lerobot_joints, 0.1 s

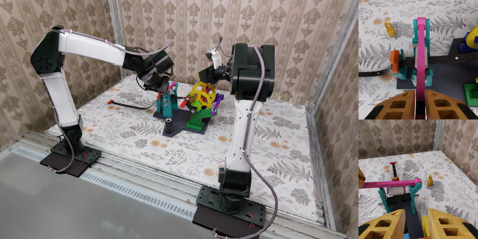R joints 13 102 75 -5 -58 -29, 418 -64 235, 25 93 -28, 97 -25 1, 22. L joints -52 89 69 -36 -38 -40, 322 73 186, 75 5 -66, 4 -100 -3, 10. Camera -405 -304 598, 76 31 -58, 38 -92 0
{"right_j1.pos": 12.7, "right_j2.pos": 102.4, "right_j3.pos": 75.3, "right_j4.pos": -4.7, "right_j5.pos": -58.4, "right_j6.pos": -29.0, "right_grip.pos": 24, "left_j1.pos": -52.1, "left_j2.pos": 89.4, "left_j3.pos": 68.9, "left_j4.pos": -35.7, "left_j5.pos": -38.3, "left_j6.pos": -40.4, "left_grip.pos": 11}

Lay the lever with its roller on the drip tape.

{"right_j1.pos": 12.7, "right_j2.pos": 102.4, "right_j3.pos": 75.3, "right_j4.pos": -4.7, "right_j5.pos": -58.4, "right_j6.pos": -29.0, "right_grip.pos": 25, "left_j1.pos": -53.0, "left_j2.pos": 88.3, "left_j3.pos": 66.8, "left_j4.pos": -34.8, "left_j5.pos": -37.7, "left_j6.pos": -42.4, "left_grip.pos": 7}
